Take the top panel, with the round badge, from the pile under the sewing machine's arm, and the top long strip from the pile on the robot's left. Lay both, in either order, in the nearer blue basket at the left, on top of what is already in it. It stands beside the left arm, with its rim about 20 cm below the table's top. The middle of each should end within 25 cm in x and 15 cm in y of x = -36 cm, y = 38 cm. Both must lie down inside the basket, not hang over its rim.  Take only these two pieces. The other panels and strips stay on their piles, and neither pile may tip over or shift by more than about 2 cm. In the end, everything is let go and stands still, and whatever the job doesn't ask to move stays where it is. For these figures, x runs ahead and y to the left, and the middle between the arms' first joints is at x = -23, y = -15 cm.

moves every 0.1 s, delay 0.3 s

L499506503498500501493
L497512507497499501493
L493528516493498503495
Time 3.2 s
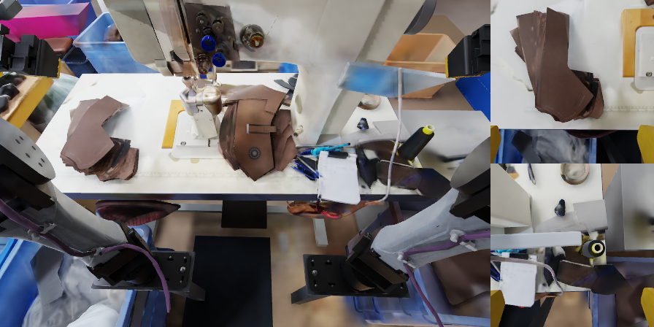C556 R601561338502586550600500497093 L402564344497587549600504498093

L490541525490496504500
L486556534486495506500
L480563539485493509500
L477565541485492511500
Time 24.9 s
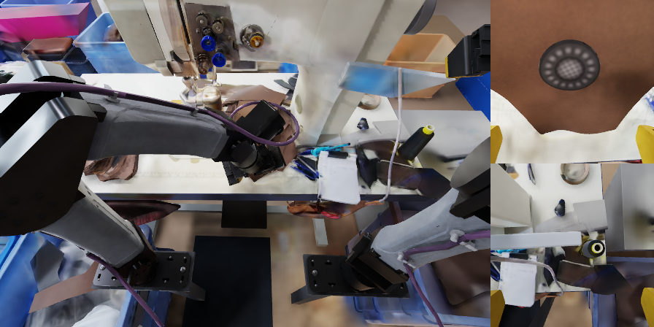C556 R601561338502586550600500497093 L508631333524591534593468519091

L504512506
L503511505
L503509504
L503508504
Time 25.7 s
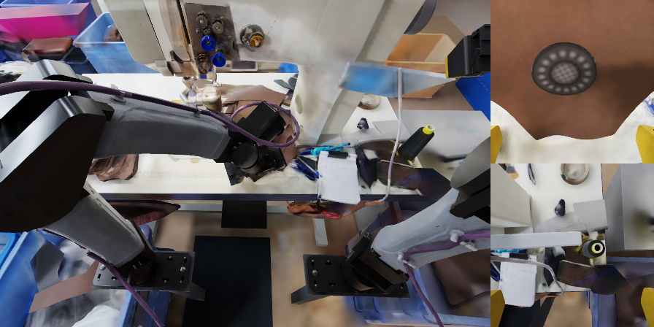C556 R601561338502586550600500497093 L510632334525590535593467519091

L500501502
hold
hold
hold
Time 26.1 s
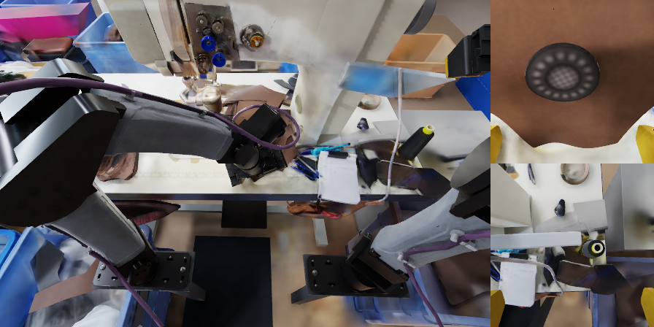C556 R601561338502586550600500497093 L510634334525591534593467519091

hold
hold
L499501500500500500469
L499500500500500500469
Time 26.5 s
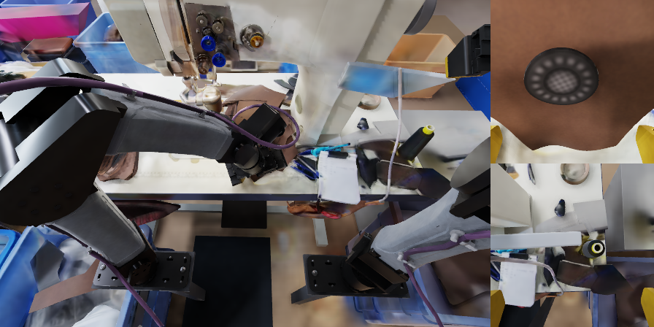C556 R601561338502586550600500497093 L510634335525590534593467518091

L501499500500500499482
L502499501500500499484
L502499501500500499484
L502499501500500499484
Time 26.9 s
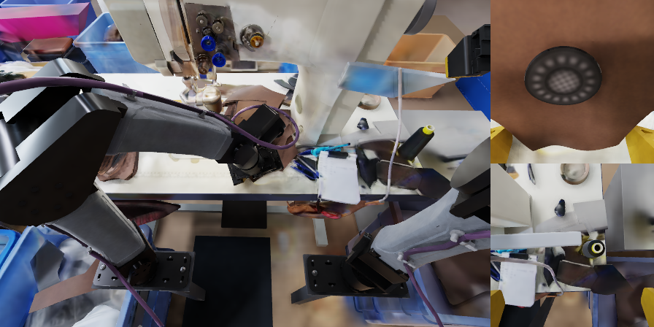C556 R601561338502586550600500497093 L509634334524591534593468518077

L502498501
L502499501
L502499501
L502499500
L502498501
L502499501
L502499501
L502499501
L502499500
L502499500
L502499501
L502499500
L502499500
L502499501
L502499500
L502499500
L502499501
L502499501
L502499501
L502499501
L501499500
L502499501
L501499501
L501499501
hold
L501495499
L501492498
L501483494
L501474491
L498464481500501500490
L493457470500502501490
L484461454500503503490
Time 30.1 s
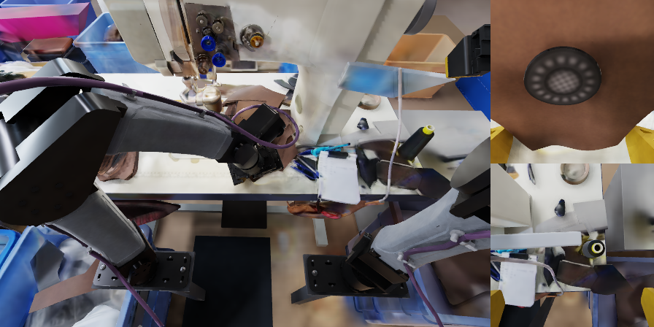C556 R601561338502586550600500497093 L510634334525591533593468519076

L478469445499502505490
L472481431498501508490
L467491423498501511490
L460498419498499513490
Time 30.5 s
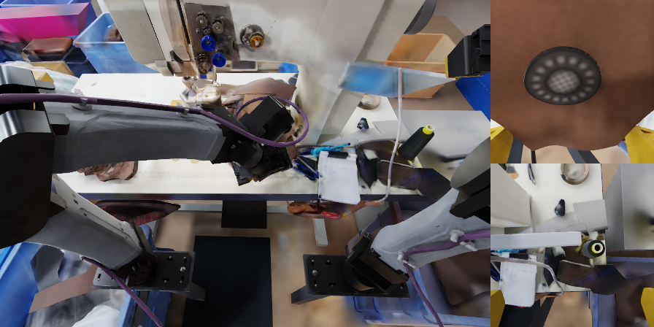C556 R601561338502586550600500497093 L514621326533589532591462514076

L454500424498494515490
L443500445498484517490
L436498464498476518490
L426493496498465518490
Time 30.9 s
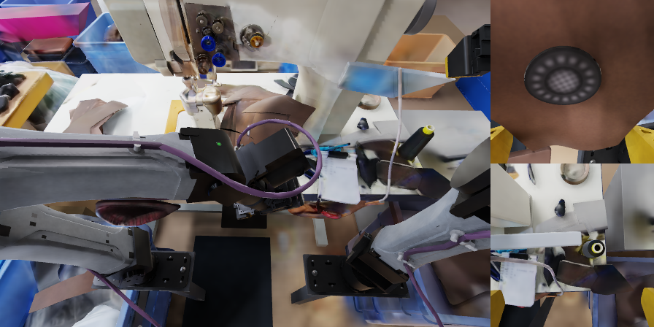C556 R601561338502586550600500497093 L515614298537590523592461505076

L421485517498457516490
L415480535497452515490
L407481542496450516490
L400485540494453517490
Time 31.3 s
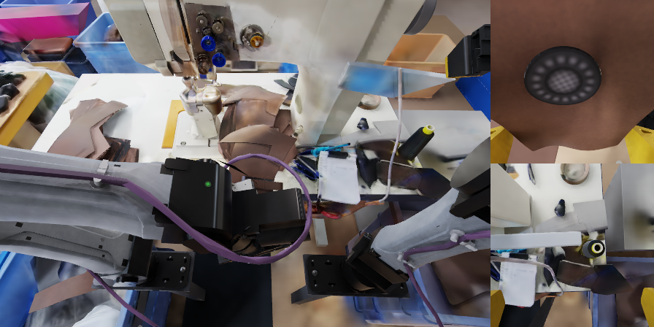C556 R601561338502586550600500497093 L504614283524595518593472523076

L397489532493458516490
L394492526492464515490
L394494521492470514490
L396498512491476512490
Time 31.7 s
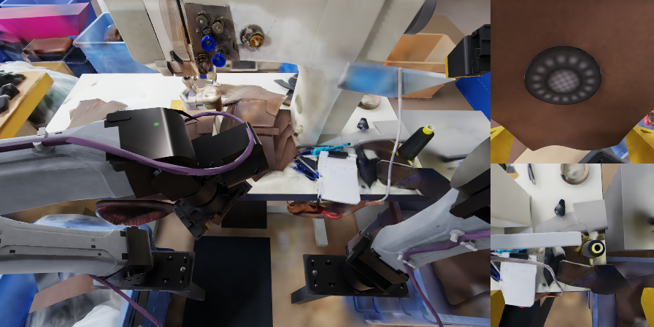C556 R601561338502586550600500497093 L484608299509597521568479570076

L402500503490481511490
L409503489489486508490
L416506479489488505490
L421511466489490503490
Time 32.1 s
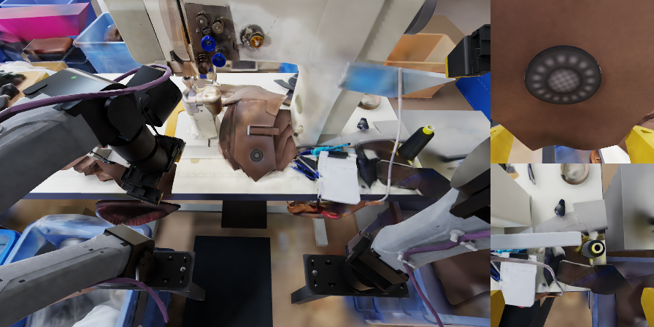C556 R601561338502586550600500497093 L453607315496598518527484595076

L425515458490491501490
L431521452491492500490
L438528450491493497490
L452541452491493495490
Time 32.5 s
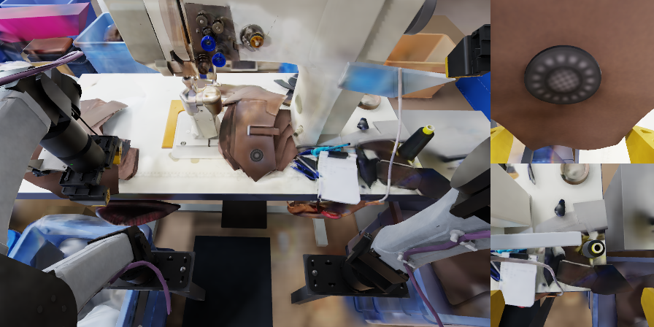C556 R601561338502586550600500497093 L423608312490599509496490599076

L462549455492492494490
L479563458493491494490
L488571460494489494490
L496578465495490494490
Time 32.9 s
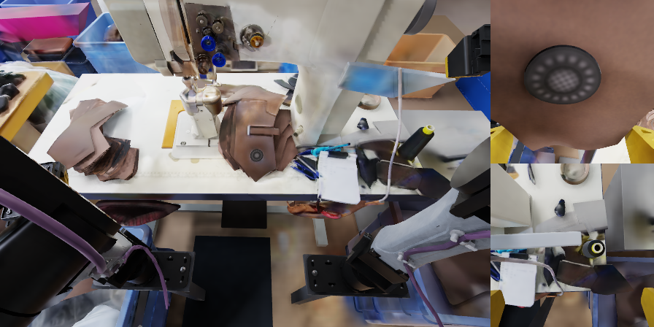C556 R601561338502586550600500497093 L399617299491600503475495597076

L498580470496490495490
L500581478496494497490
L500580483497496499490
L501579489497499500490
